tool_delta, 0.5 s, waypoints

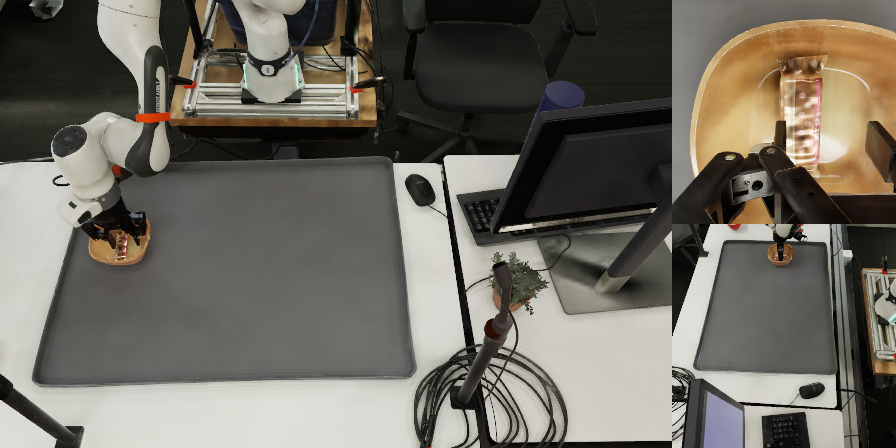R -502 1138 767, 2 100 0, 99 -2 12, 52. Camera 1160, 0 81 58, 100 0 0

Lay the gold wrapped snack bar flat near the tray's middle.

R498491513502501500500
